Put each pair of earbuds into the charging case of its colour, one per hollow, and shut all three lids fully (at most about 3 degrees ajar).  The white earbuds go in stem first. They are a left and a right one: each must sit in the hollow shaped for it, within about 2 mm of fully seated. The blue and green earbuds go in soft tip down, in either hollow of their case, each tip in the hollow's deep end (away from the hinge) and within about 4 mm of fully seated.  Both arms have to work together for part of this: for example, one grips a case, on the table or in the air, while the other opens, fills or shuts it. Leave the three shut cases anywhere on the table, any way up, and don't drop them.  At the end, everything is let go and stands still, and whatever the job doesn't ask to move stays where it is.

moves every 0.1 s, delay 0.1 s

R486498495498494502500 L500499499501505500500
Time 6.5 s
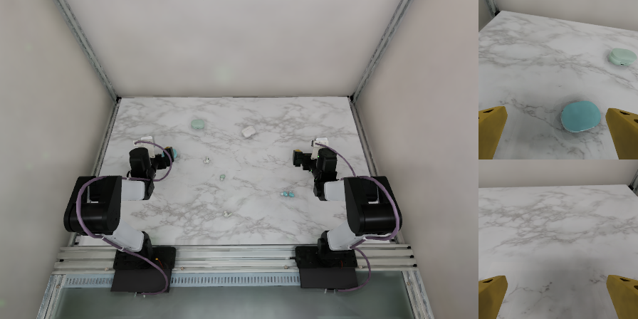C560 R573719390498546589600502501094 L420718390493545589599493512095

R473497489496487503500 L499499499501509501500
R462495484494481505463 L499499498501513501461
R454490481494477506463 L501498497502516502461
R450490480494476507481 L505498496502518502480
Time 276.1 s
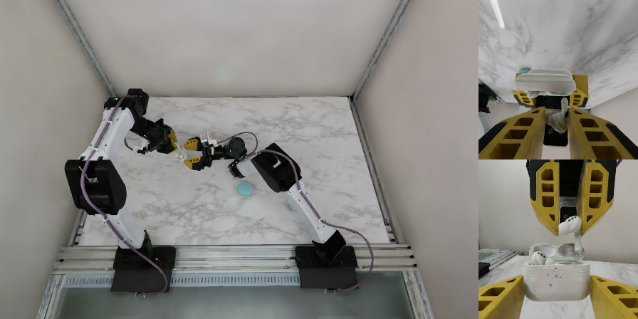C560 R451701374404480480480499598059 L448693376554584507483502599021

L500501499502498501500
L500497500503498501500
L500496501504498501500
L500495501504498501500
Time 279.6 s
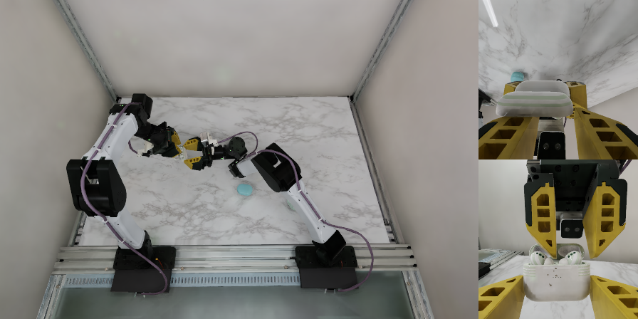C560 R451701374404480480480499598059 L450698378554583511481500598031

L501500500499501499493
hold
hold
hold
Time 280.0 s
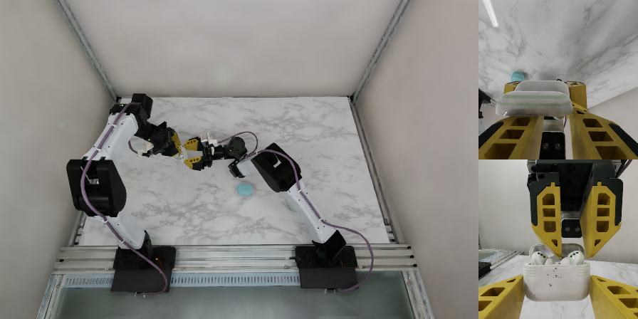C560 R451701374404480480479499598059 L450698378554584511481500598024

hold
L502501499
L502502499
R500502500 L501502499
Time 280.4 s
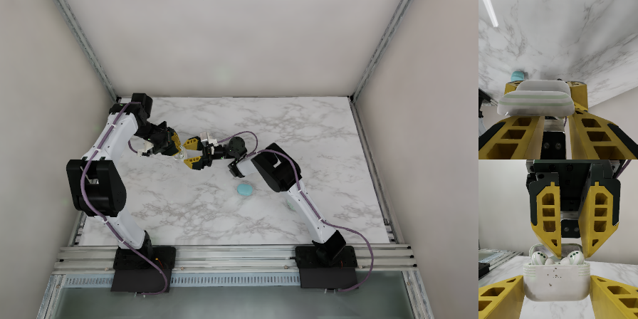C560 R451701374404479480480499598059 L450698378554584511481500598023

R500502500 L501502499
R500502500 L498497498
L495492496498500499500
R500502500 L491482495
R500502500 L487473494
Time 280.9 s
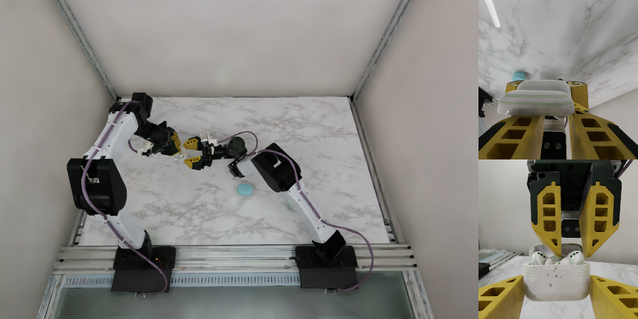C560 R451701374404479480480499598059 L450698378554584509482500598023

R501504501 L484467494
R501506502 L481466493
R501506502 L480470490500499492495
R501506502 L479474488501500484495
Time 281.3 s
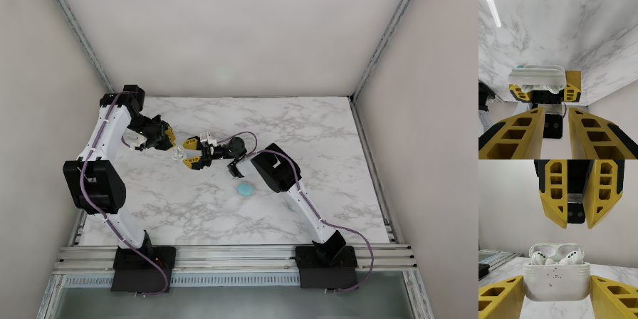C560 R450700373405478479480497598059 L446688378554583510483500598022

R501506502 L480496485503499480492
R501506502 L484513485505500480492
R501506501 L490524484507500482493
R501506501 L495509494511501488495
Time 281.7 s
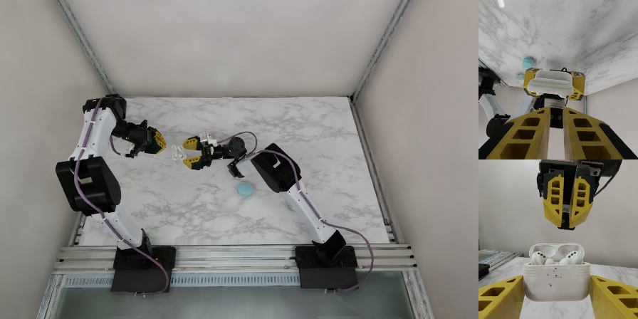C560 R450700373405478479480497598059 L440690374566575508481507598012

R501506500 L498503503514500493495
R501505500 L501500507514500496495
R500505499 L502506504511499497500
R500503500 L501504504510499498500
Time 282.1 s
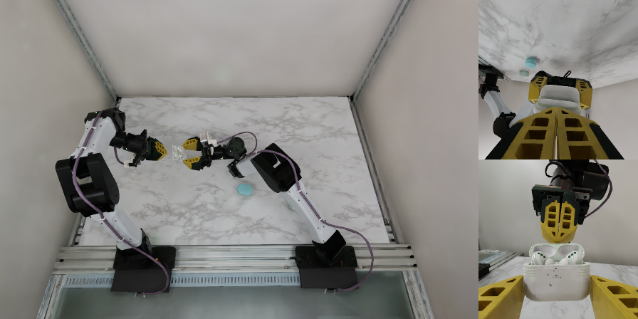C560 R450700373404479480480498598059 L440698371574567508483508598000

L500501504510499499500
L500498504510499499500
L500498503509498499500
L500498503508498499500
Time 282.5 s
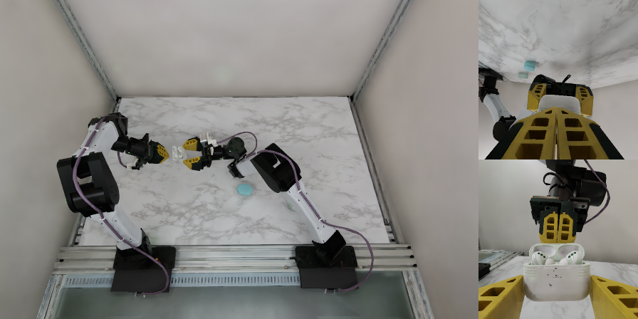C560 R450701373404480480480499598059 L440702371575566509483506598000

L500497503508498499500
L500496503508498499500
L500494503507498499500
L499491503507498499500
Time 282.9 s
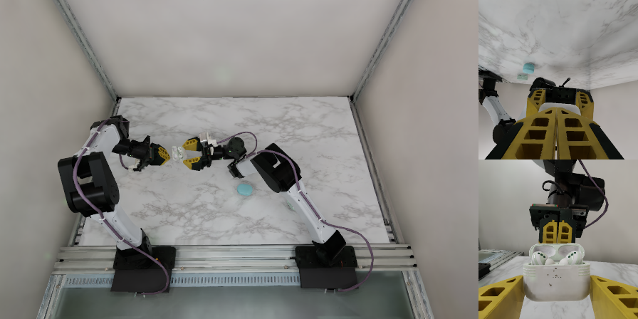C560 R450701373404480480480499598059 L440705371575566510483505598000

L499489503507498499500
L499489502506498499500
L499489502506499499500
L499489501506499499500
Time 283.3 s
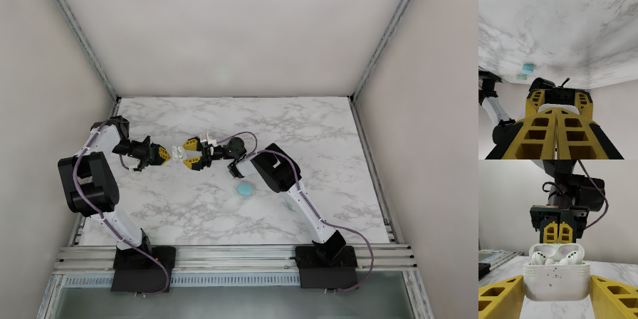C560 R450701373404480480480499598059 L440705371575565511483504598000

L499490501505499500500
L499492501504499500500
L498496501
L498500501
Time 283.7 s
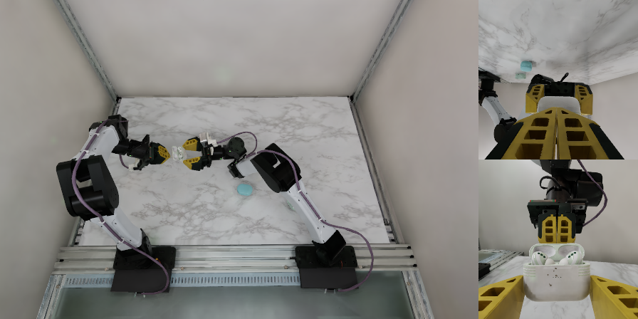C560 R450701373404480480480499598059 L441702371575564514482500598000

L498502500
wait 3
L503497500499498501500
L506494501499497503500
L508492501499497503500
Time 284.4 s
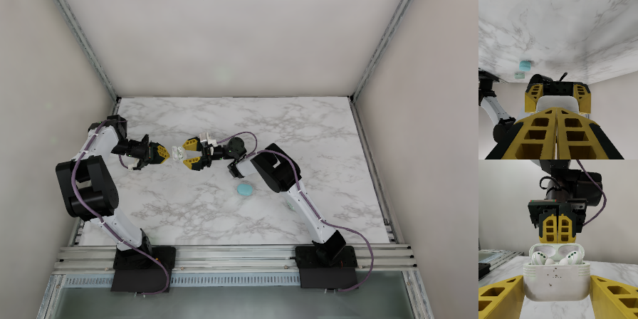C560 R450701373404480480480499598059 L440702372575564515481499598000

L508491502499498503500
L508493500498499502500
L506495500497499502500
L505493500498499502500
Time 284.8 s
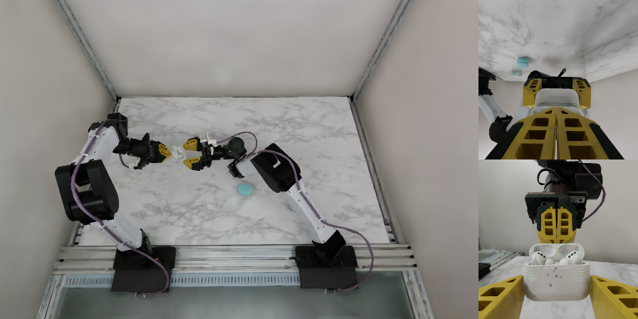C560 R450701373404480480479499598059 L442700372575564517479500598000

L506491500
L507489501
L509487501500501503500
L511485503500501503500
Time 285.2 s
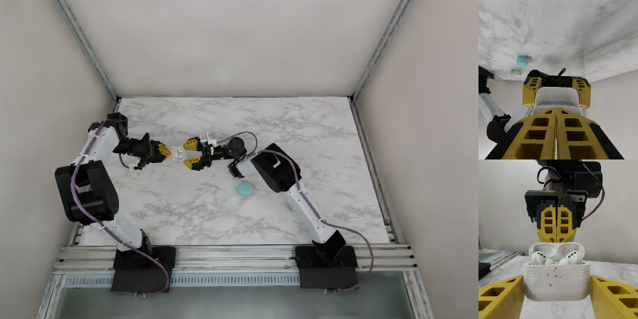C560 R451701374404480480479499598059 L442699372575564517477501597000

L513484504501501503500
L515484504
L516485504
L514488506
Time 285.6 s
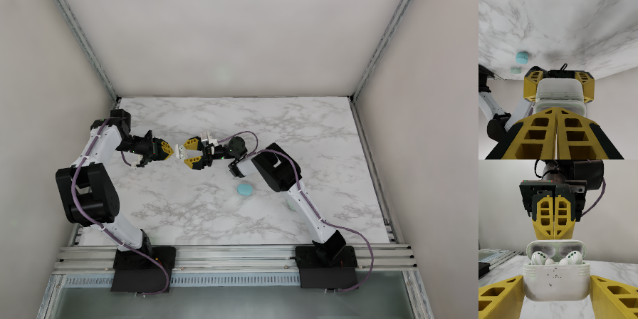C560 R451701374404480480480499598059 L446696372575565516478500598000

L512490506
L508492507
L506493508502499503500
L505494508502499503500
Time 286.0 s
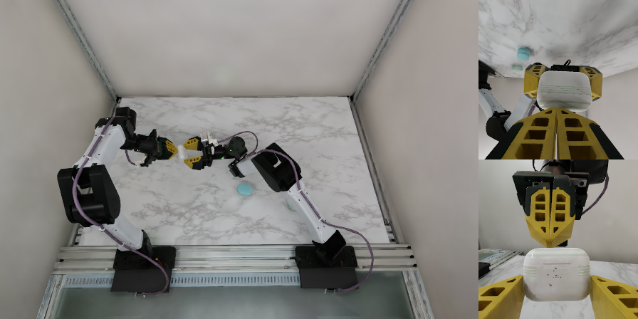C560 R451701374404480480480499598059 L449695372575564515479502598000

L505495507503500503500
L505495507503500503500
L505495506503501503500
L505495506503501503500
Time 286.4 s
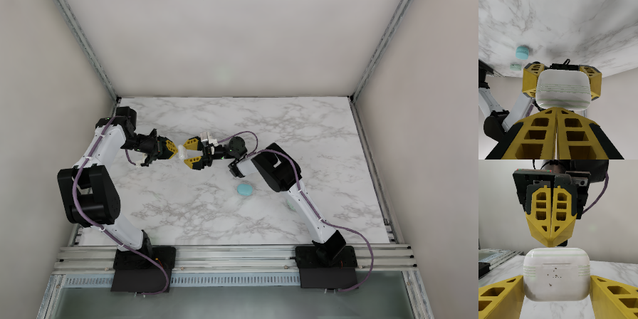C560 R451701374404480480480499598059 L449695372575564515478503597000

L504496505502501503500
L504496505502501503500
L503497505502500503500
L500499503501500503500
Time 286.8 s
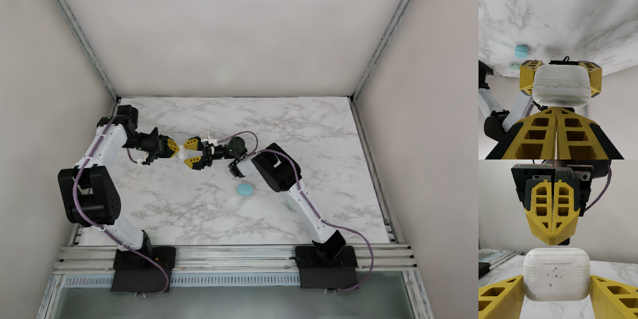C560 R451701374404480480480499598059 L451694373575564516479501598000

L497500502
L497500501
R501499502 L498500500
R502499502
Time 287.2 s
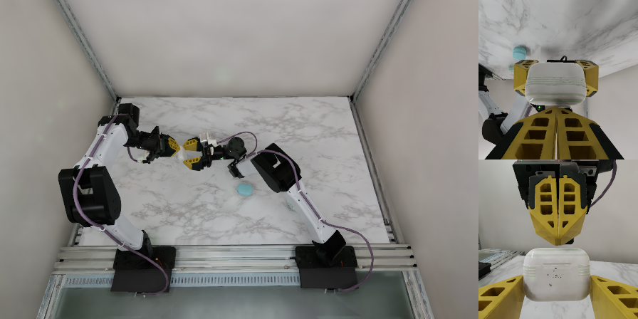C560 R450701373404480479479499598059 L451694374574566516479499598000

R501499502
R501499502
R502499502 L496497498
R501500501 L493493497499499500500
R501500501 L488487495498499499540
L484483491498499499540
R503505501502500493500 L487487491498500499524
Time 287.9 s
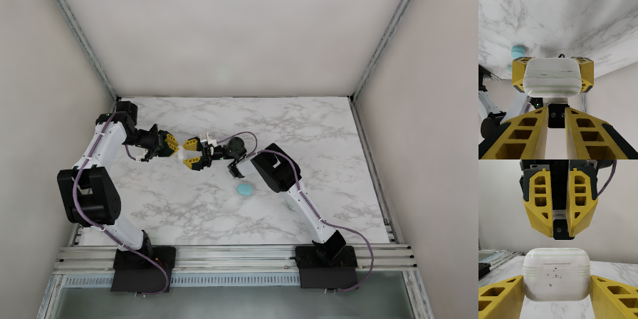C560 R450701374404480480480499598059 L449691375573566518478498597028

R504510501504501486500 L494492489497502499500
R504512500504501479500 L499496489497502498500
R504503499507500477500 L499496491497502498500
R504498498509498477500 L499496493498501498500
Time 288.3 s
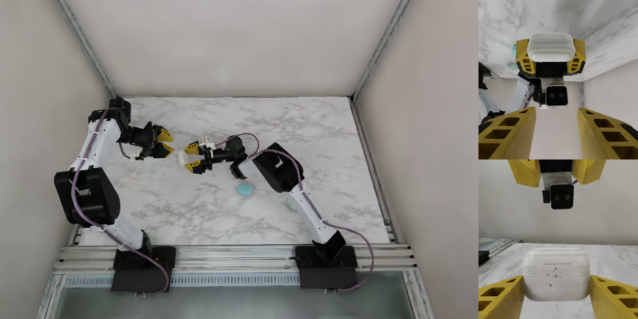C560 R451708373402494482482502598059 L447688374572567518477499597039

R505506494508498475500 L499495494
R507518492505498473500 L499496495
R507523492504498472500 L499496495
R508519493505498473500 L499495495
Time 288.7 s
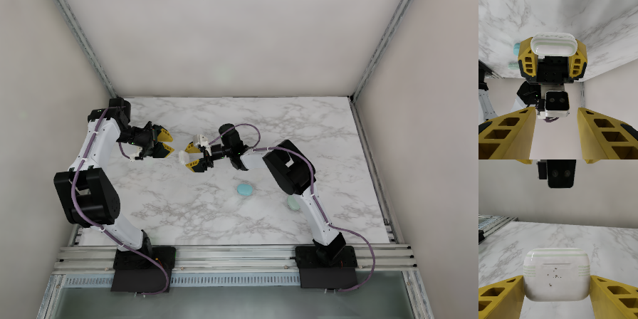C560 R452711374403518484484500599059 L447687374572567518477499597039

R508511492506498474500 L499495495
R508505490506498476500 L499495494
R507502488506497476500 L499495494
R507501487506497477500 L499496494
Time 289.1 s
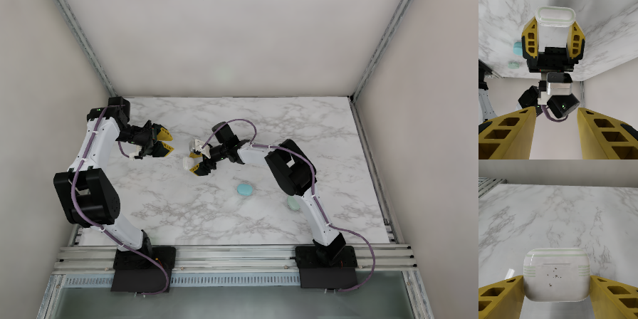C560 R454722374412545487486501599059 L447686374572567518477499597039

R508501488506497476500 L499496495
R509504488505498476500 L499495495
R509507489504498475500 L499495495
R510513488502498474500 L499496495
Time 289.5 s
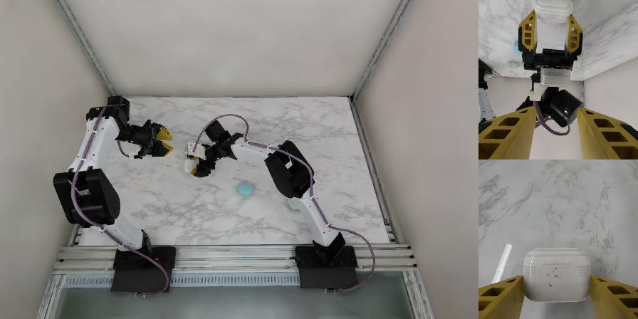C560 R455724374423564491486497599059 L447686374572567518477499597039

R512520487500499473500 L499496494
R514529485498499472500 L499497494
R516533484497500473500 L499497495
R514527485497499478500 L499497495
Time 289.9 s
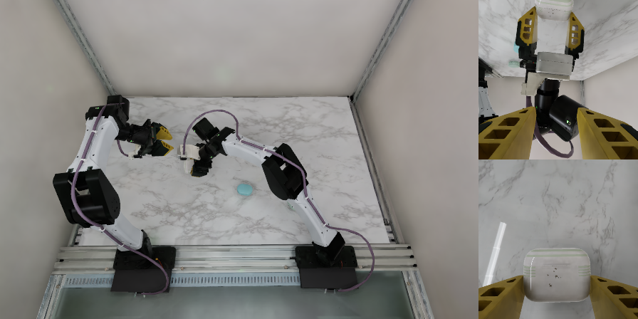C560 R456726374441581497486493599059 L447685374572567518477499597039

R511520486496499485500 L499496495
R507515489496499492500 L499497495
R504512491496498496500 L499497495
R502512491495498497500 L499497495
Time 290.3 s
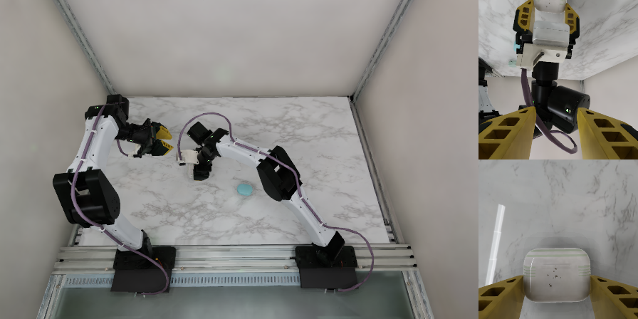C560 R458731373453588499486494599059 L447684374572567518477499597039

R502512490495498498500 L499497495
R501513489495498498500 L499497495
R501511489495498499500 L500498495
R501511489495498499500 L500498495
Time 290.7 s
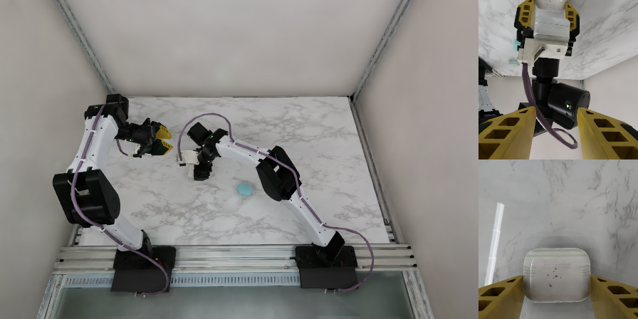C560 R458732373454589499486494599059 L447683374572567518477499597039

R500511489495498499500 L500498495
R500509490495498499500 L499498495
R499509490495498499500 L499498496
R499509490495498499500 L500498497
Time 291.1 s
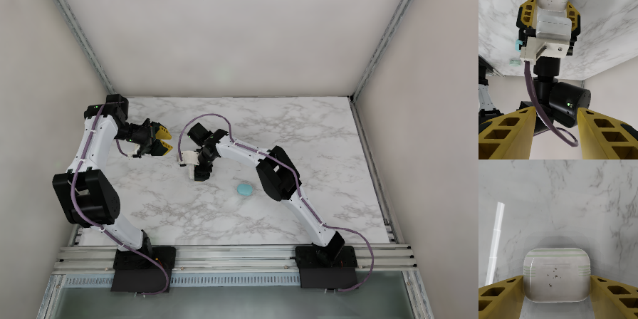C560 R459732373454589498486495599059 L446683373572567517477500597039

R499508490495498500500 L501499498
R499504491496498500500 L502499499
R498499492497498501500 L502499500
R499499494
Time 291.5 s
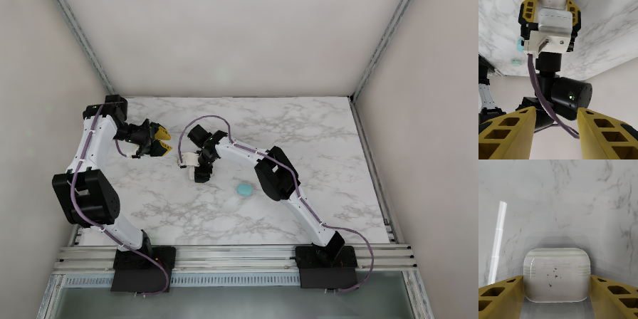C560 R459735372455589497486497599059 L446683373573567516478500598039

R500499496
R501499498
hold
hold
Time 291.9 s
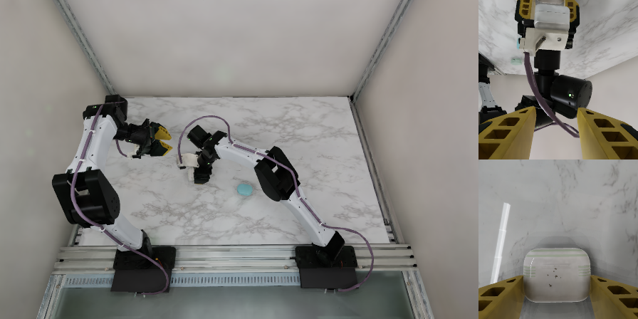C560 R458735370454589494484499599059 L446683373573566516478500598039

hold
hold
hold
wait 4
R500499501500500500514
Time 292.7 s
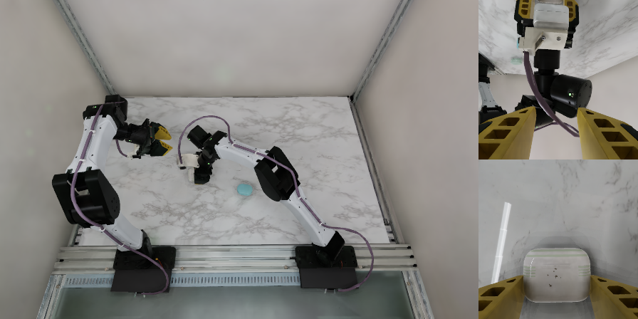C560 R459735370455589494484499599059 L447683373574566516478500598039

R500499501500500500512
R500499501500500500507
hold
hold
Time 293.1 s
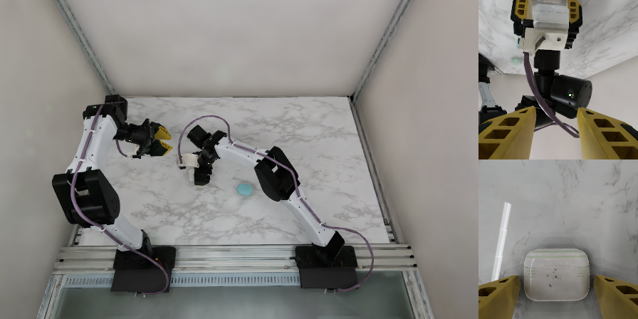C560 R458734370455589494484499599070 L447683373574566516478500598039

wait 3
R504495501
R508489502500501499500
R511475502
R512460502
R509460504
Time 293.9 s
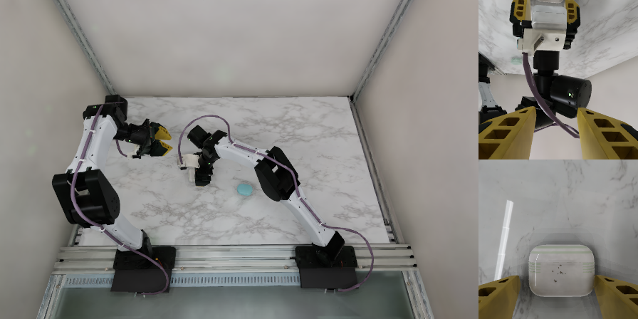C560 R460734369457590492484501599070 L447683373574566516478500598039

R506463505502501503500
R504469503502501503500
R502471501502500503500
R501471502503500504500
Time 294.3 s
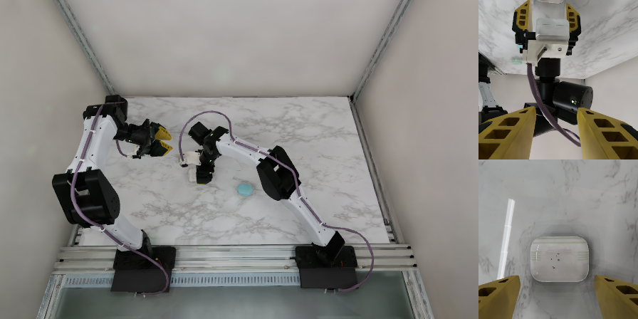C560 R462732370458590491484502599070 L447683372574566516478501598039

R499470503503500504500
R499473503503500504500
R499480503503500503500
R500490502
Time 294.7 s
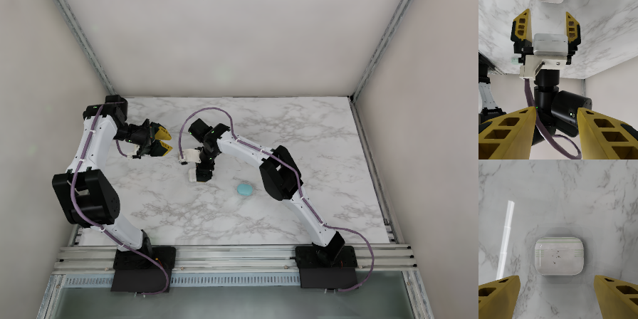C560 R462726370456590493484500599070 L447683372574566516478501598039

hold
R501505499
R502506499
R501506499
R501506499
R502506499
R502506499
R501506499
R501505500
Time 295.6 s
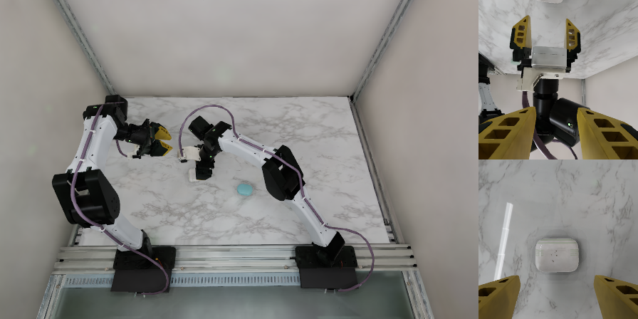C560 R462723371455589494484499599070 L447683373574566516478500598039

R501504500
R501504500
R500503500
hold
hold
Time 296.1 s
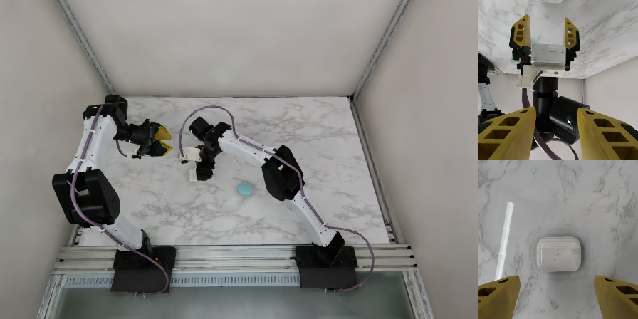C560 R462724370456589493484499599070 L447683373574566516478500598039

hold
hold
hold
hold
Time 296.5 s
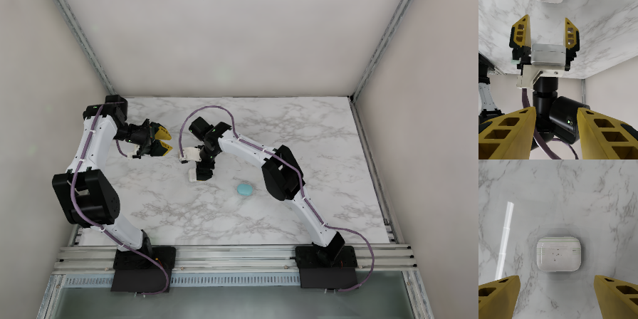C560 R462724370456589493484499599070 L447683373574566516478500598039

hold
hold
hold
hold
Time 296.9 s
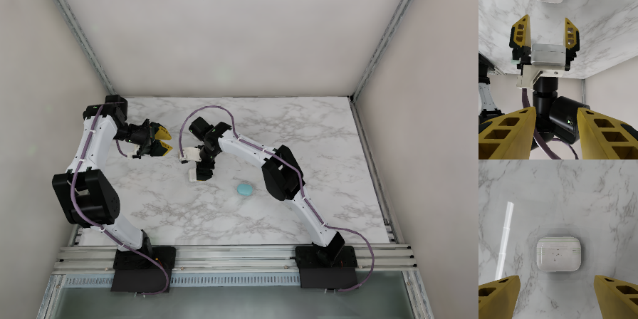C560 R462724370456589493484499599070 L447683373574566516478500598039

done
